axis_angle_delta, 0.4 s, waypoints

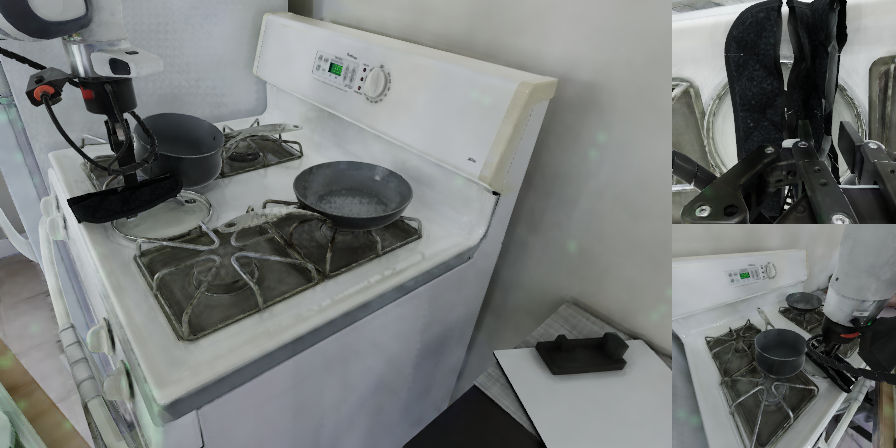R 368 209 75, -3 -9 -100, 38 92 -9, 27. Camera 68 -461 420, 68 50 -55, 62 -78 6

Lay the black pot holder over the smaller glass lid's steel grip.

position: 0.0 0.0 0.1; rotation: 0.28 0.28 0.92 0.5; gripper: 2.6
